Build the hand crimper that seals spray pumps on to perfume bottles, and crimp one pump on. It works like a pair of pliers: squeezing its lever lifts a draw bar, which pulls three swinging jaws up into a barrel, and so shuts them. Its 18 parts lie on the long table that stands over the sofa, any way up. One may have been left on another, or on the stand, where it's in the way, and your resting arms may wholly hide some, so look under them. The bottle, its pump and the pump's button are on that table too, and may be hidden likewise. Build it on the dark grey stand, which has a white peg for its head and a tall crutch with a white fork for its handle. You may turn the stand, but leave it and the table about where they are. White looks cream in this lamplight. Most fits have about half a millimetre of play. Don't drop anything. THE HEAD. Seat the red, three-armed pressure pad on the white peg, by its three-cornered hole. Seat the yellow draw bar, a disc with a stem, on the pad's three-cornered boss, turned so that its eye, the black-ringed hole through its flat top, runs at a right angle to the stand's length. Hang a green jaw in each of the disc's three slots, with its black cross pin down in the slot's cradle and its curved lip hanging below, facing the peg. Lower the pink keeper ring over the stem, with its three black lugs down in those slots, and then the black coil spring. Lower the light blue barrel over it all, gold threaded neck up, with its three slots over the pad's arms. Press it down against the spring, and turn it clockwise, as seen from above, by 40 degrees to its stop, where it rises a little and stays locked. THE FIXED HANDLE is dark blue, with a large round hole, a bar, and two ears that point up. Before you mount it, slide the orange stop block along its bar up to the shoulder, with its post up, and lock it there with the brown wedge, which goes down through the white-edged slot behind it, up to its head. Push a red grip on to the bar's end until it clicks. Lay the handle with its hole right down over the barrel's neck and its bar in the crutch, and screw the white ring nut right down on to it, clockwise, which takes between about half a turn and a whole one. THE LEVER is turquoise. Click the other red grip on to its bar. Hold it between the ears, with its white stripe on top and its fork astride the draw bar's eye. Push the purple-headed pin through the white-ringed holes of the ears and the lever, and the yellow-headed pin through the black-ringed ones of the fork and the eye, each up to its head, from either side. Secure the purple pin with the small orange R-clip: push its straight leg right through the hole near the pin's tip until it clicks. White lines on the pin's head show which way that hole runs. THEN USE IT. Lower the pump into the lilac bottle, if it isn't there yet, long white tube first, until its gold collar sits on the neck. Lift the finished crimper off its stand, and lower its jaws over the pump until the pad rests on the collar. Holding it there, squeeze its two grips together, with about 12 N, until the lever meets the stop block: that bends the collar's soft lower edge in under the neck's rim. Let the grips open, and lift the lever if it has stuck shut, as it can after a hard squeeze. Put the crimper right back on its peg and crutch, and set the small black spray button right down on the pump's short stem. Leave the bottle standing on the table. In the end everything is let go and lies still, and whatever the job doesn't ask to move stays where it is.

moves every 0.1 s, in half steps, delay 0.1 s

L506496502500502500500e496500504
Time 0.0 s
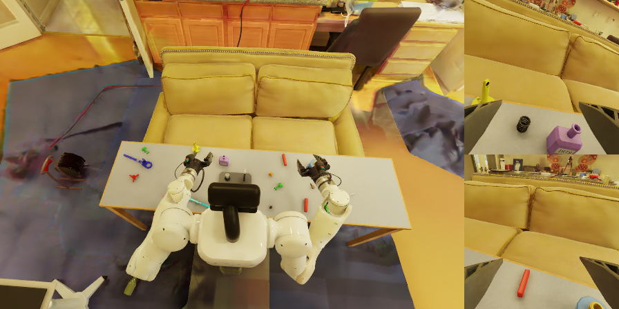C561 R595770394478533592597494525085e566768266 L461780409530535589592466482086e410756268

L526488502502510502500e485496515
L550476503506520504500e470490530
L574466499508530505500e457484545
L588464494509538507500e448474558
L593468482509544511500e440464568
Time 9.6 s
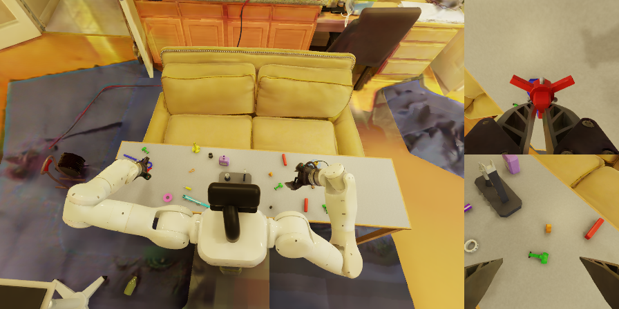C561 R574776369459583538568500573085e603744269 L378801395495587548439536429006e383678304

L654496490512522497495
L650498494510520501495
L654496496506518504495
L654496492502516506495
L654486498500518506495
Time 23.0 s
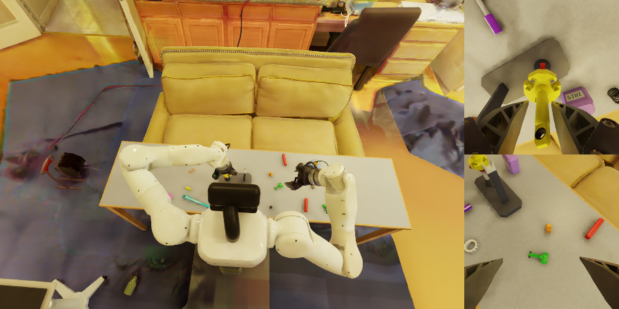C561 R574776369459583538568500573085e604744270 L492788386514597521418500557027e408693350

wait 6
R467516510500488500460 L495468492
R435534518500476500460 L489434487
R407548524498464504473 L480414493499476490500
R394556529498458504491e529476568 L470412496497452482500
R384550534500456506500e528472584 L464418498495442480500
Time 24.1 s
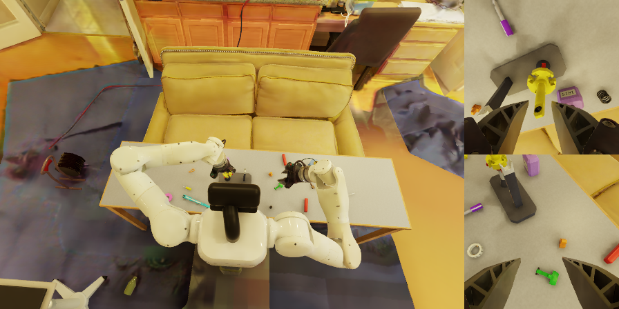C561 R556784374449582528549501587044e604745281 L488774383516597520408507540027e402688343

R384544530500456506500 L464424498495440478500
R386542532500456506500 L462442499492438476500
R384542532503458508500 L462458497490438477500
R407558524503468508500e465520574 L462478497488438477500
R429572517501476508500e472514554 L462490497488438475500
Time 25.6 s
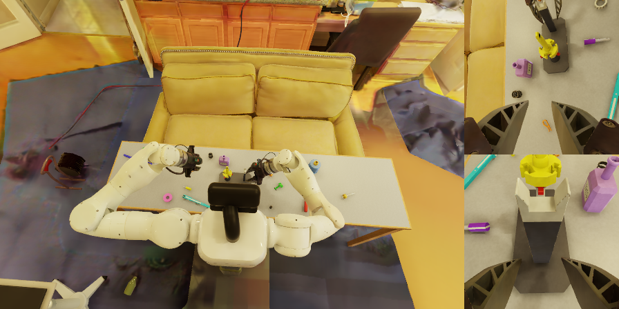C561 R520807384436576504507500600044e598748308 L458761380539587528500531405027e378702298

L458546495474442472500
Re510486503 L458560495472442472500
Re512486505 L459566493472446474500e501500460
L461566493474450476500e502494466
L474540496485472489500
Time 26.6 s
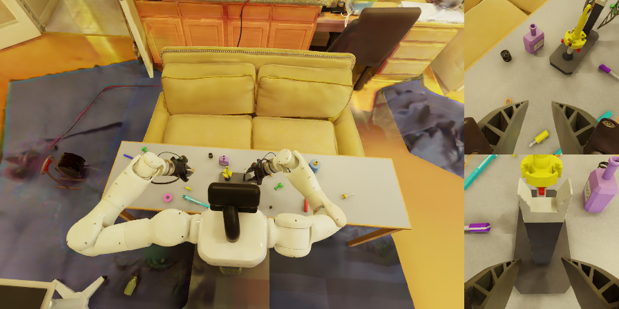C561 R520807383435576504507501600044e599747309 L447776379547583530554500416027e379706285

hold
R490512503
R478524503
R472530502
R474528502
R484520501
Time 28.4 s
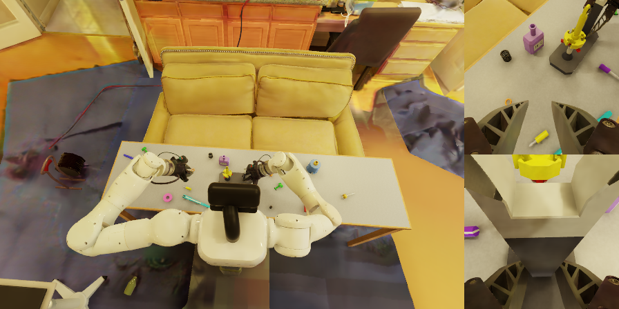C561 R515813384436577506510500600022e596750309 L447776379547583530554500416027e379706285

R497500484500514500490
R497500480500514500490
R495500480500514502490
R493500480498514502490
R495500482498508500490
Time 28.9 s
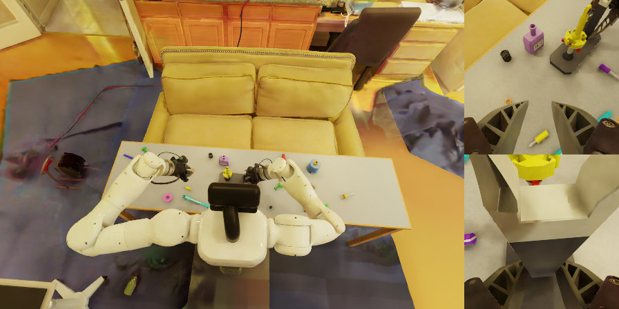C561 R515813382438577517525499597023e598751301 L447776379547583530554500416027e379706285

R493500484498506500490
R493500482498508502490
R493500482498506502490
R493500484498504502490
R493500488
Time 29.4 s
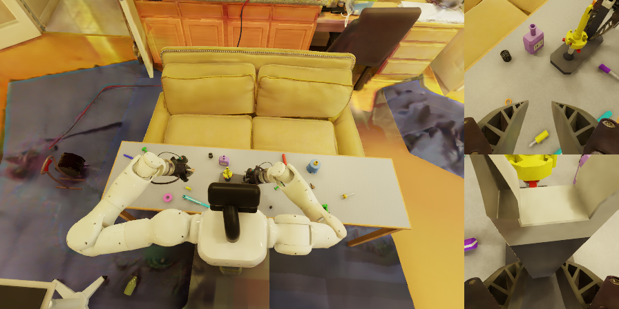C561 R515813380440577521532499595023e599752297 L447776379547583530554500416027e379706285

R493500490
R493500490
R493500490
R493500490
R493500490
R493500490
R493500490
R493500490498498502519
R493500490498498502519
R493502492498498500515
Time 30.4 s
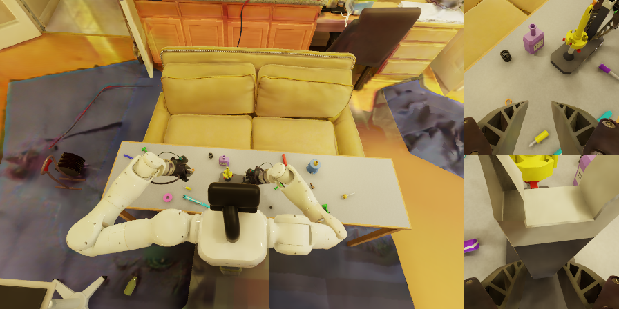C561 R514813379439576521532500595032e599752296 L447776379547583530554500416027e379706285

hold
R502498504
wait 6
R520476495
R539452487
R561458488507488487500
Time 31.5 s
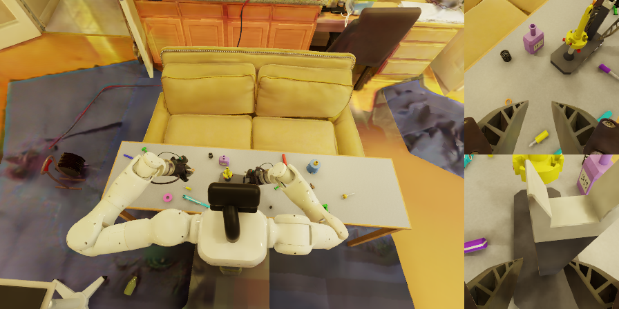C561 R518808378439577520532500595040e601748296 L447776379547583530554500416027e379706285

R575476487510474473500
R584492490512464463500
R586504492513456457500
R586508490509452457500
R586508490505450460500
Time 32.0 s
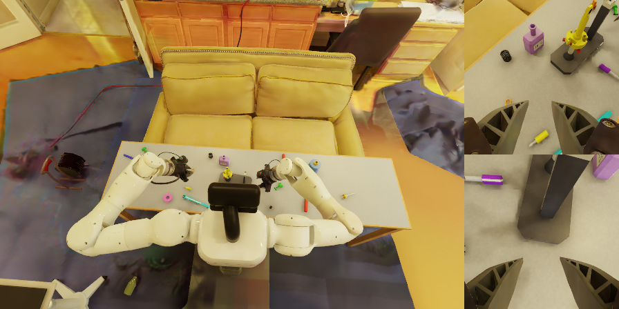C561 R537807375459590512500487599040e609737299 L447776379547583530554500416027e379706285

R590508494501450462500
R592510492497450462500
R584508492494452466500
R576508493490454471500
R540506499495476484500e501480520
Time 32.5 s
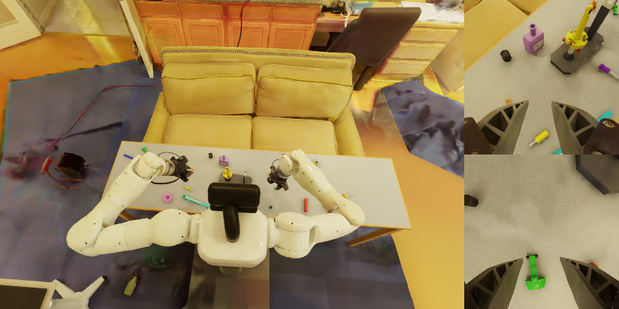C561 R561809372490599498451497587040e610731306 L447776379547583530554500416027e379706285

R508502499e507482508
hold
hold
hold
hold
R498518500500500500485
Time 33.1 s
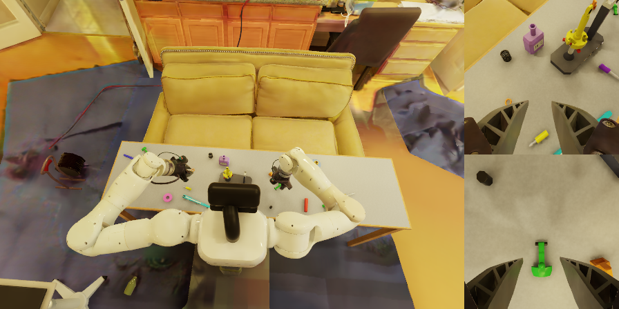C561 R564809372494600496446500584040e610729309 L447776379547583530554500416027e379706285

R498532500500500500485
R498536496498500500492
R498528496e502488506
R498522496e505482508
R504516498
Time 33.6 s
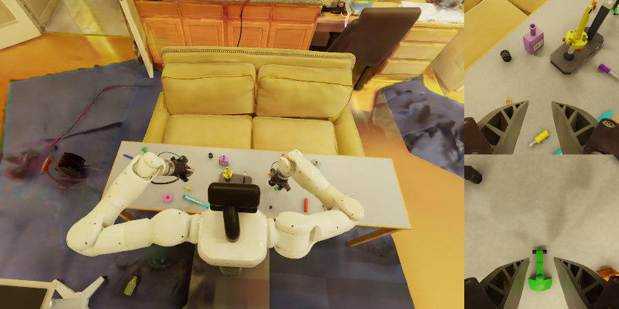C561 R563816372494600496445500584027e610729309 L447776379547583530554500416027e379706285

R502516500
R500516500
R498516498
R498516498e502490506
R498512498e503484508
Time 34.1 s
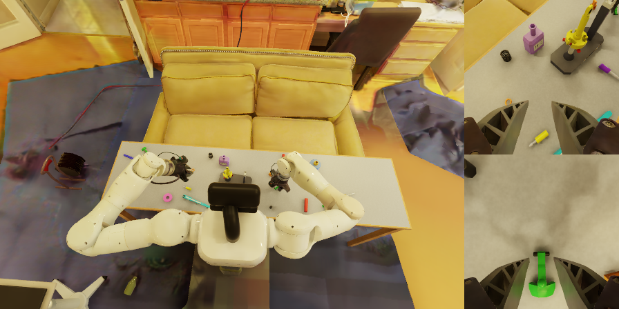C561 R563819372494600496446500584027e610729310 L447776379547583530554500416027e379706285

R504504500
hold
R502502500500500500473
R500502500500500500473
R500502500500500500487
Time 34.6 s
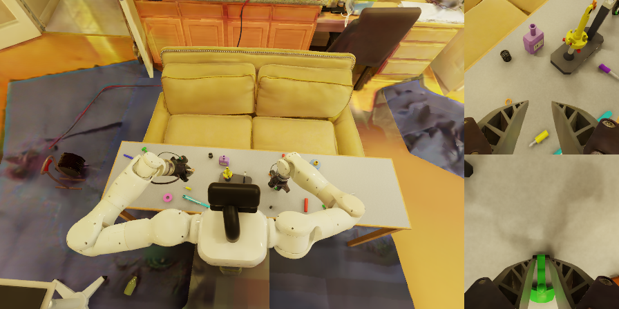C561 R563820372494600496445500584010e610727311 L447776379547583530554500416027e379706285

R500502500500500500493
R500500500500500500493
R500500500500500500493
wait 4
R498474500500492500493
R496448500500484500493
R490454503504460500493
R484476501504440500493
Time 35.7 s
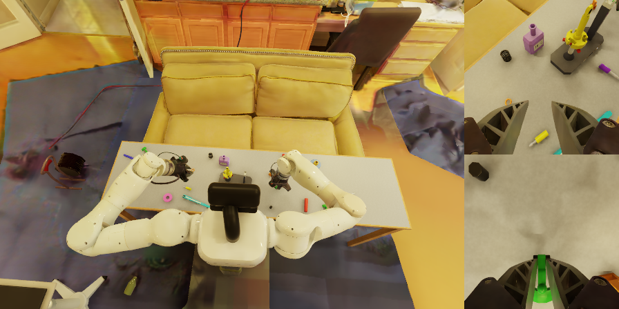C561 R562813372495600496433499574007e611725312 L447776379547583530554500416027e379706285

R484488495502436498493
R482488499502434498493e497484518
R482488497502434500493e497480520
R482486499502434500493
R482486497500434498493
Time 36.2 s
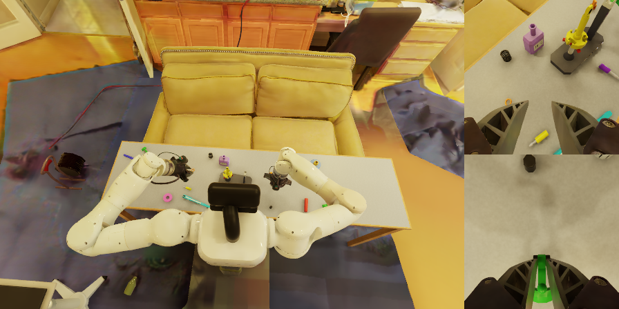C561 R559811371498600495404499528007e611722315 L447776379547583530554500416027e379706284

R480488499500434498493
R482488499500434500493
R482488499500434500493e496460528
R484508501500450500493e495416546
R494526498500464496493
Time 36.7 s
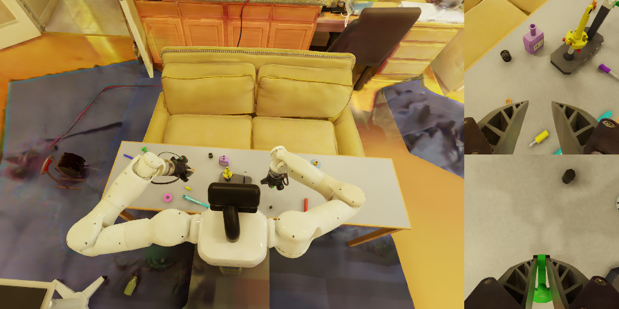C561 R554809371500600495405499469007e609718320 L447776379547583530554500416027e379706284

R510544495498482494493
R508552495498494496493
R502534498e493500511
R498510496e497488508
R502496504
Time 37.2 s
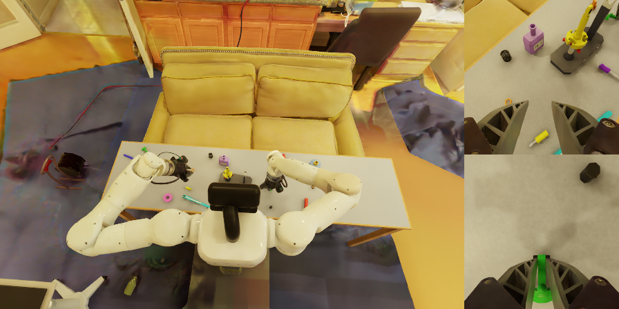C561 R554818371503600494409500458007e607711327 L447776379547583530554500416027e379706284

hold
hold
hold
R498504500
R498510500
R498510498
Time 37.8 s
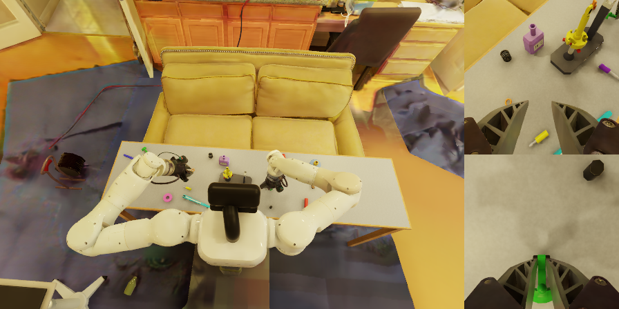C561 R554818371503600494410500457007e606709327 L447776379547583530554500416027e379706284

R500508500e497482508
R500506500e495476510
R506506502
R504506500
R502506500
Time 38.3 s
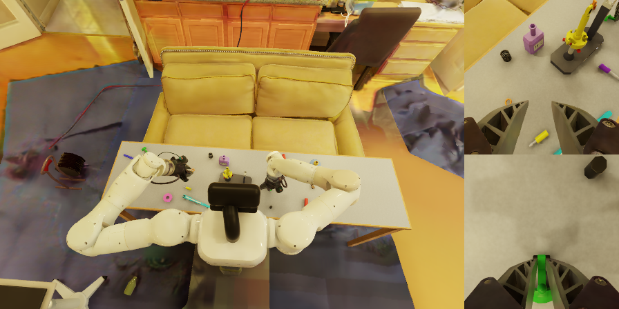C561 R554820371503600494410500457007e605708329 L447776379547583530554500416027e379706284

R500500500
hold
hold
hold
R500502500500500500515
R500502500500500500515
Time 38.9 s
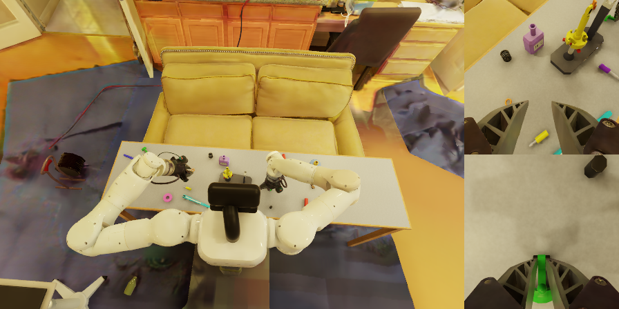C561 R554820371503600494409500458009e605708329 L447776379547583530554500416027e379706284

R500500500500500500511
hold
hold
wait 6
R500468502
R498434504
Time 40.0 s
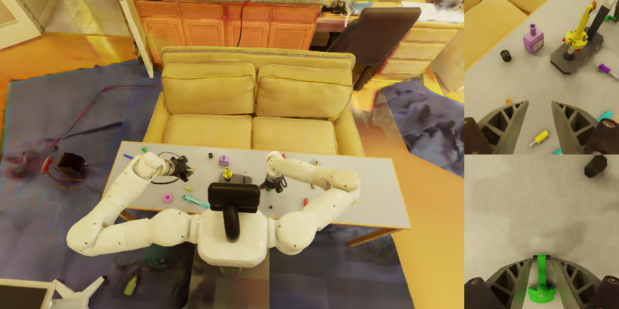C561 R554819370503600494409500458021e606707328 L447776379547583530554500416027e379706284

R499444508510528505517
R500472504517554509517
R505492490517560509509
R501498492517560511500
R501502488515562515500
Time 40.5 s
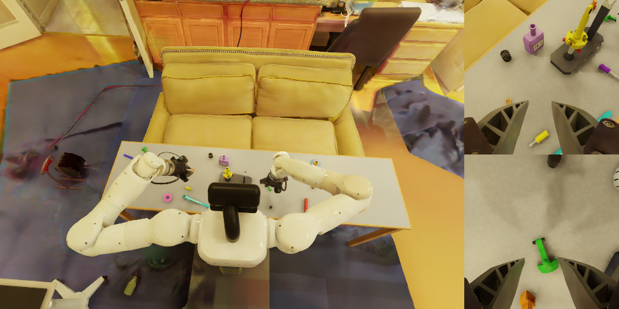C561 R554810372496600508400495501037e612704318 L447776379547583530554500416027e379706284

R501502488513564517500
R499502488511562519500
R497500490511560521500
R497500490512560523500
R497502490512560525500
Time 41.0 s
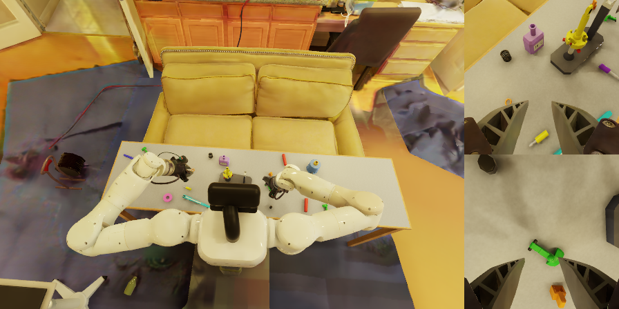C561 R554811370487596526420475555037e617706303 L447776379547583530554500416027e379706284

R499502490508560530500
R499502488506560532500
R501502492506558532500
R499504488506556534500
R503504490504556536500
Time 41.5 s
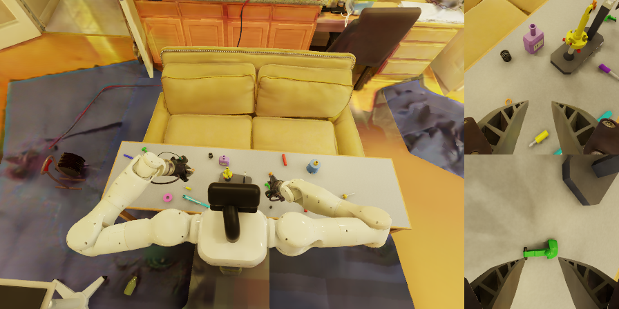C561 R554811370479588543472452583037e619707290 L447776379547583530554500416027e379706284

R503504488503554538500
R503502492503554540500
R503504490501552542500
R503504490501550544500
R505506492499550544500
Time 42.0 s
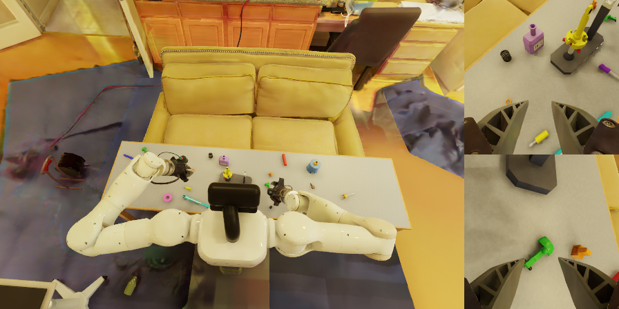C561 R554810369471576558534452581037e620705282 L447776379547583530554500416027e379706284

R507506489497548546500
R507504491497544548500
R509506491497544550500
R507506491497544550500
R507508489495538548500
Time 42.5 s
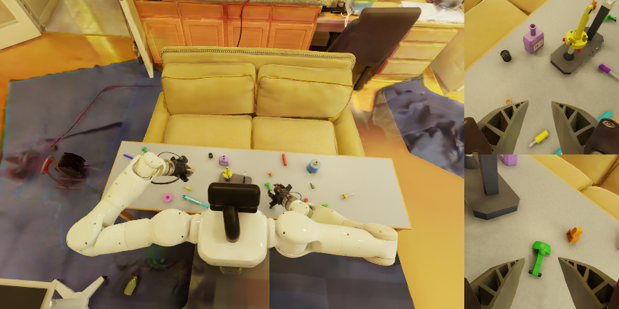C561 R554810368465563569578478559037e619705278 L447776379547583530554500416027e379706284

R505508492495534546500
R506508494498520524500
R500506494498504504500
hold
hold
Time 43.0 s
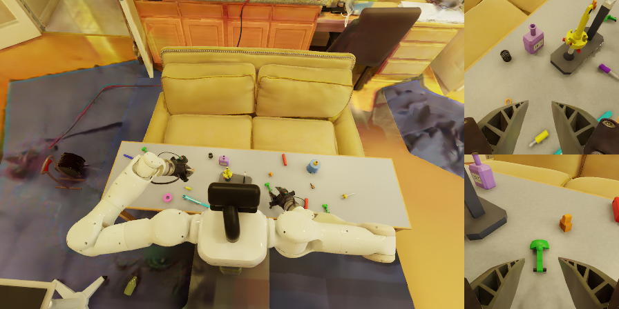C561 R555811366465556575590500543037e619706281 L447776379547583530554500416027e379706284

hold
hold
R493512513500498502489
R487522521500498502489
R493518516500498500493
R495516512
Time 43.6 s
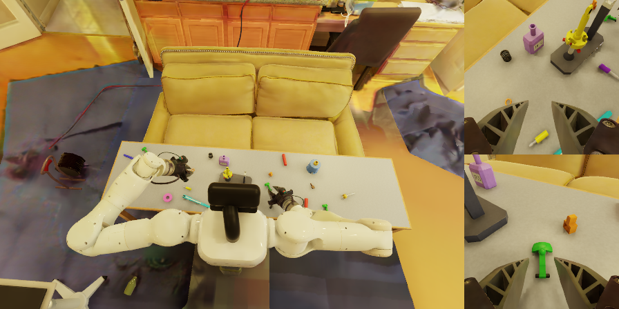C561 R553813369463556574590501544027e620708285 L447776379547583530554500416027e379706284

R495518514
R493516515
R497514510
R499512508
R499510508
